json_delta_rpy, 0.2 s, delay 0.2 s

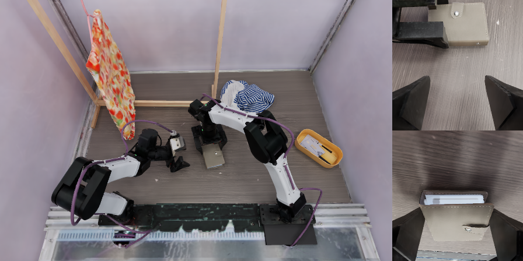R 280 -28 21, 0 -1 -100, 24 -97 1, 80. L 224 78 70, 22 -89 -41, -97 -24 0, 71. Camera -169 20 968, 50 1 -87, -1 -100 -2

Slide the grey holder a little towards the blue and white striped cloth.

{"right": {"position": {"x": -1.2, "y": 1.0, "z": 2.0}, "rotation": {"roll": 0.5, "pitch": 0.0, "yaw": -0.5}, "grip": 1.00}}
